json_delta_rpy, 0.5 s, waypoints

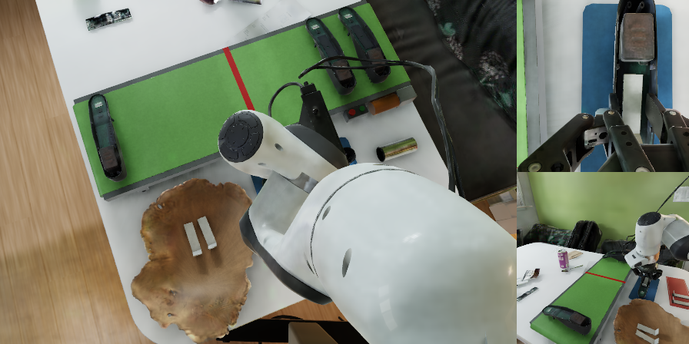R 512 79 57, 14 -37 -92, -93 -36 0, 32. Camera 298 178 854, 24 0 -97, 5 -100 1

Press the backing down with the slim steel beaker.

{"arm": {"position": {"x": 7.5, "y": -32.4, "z": 49.2}, "rotation": {"roll": 3.1, "pitch": 1.5, "yaw": -26.3}, "grip": 0.46}}
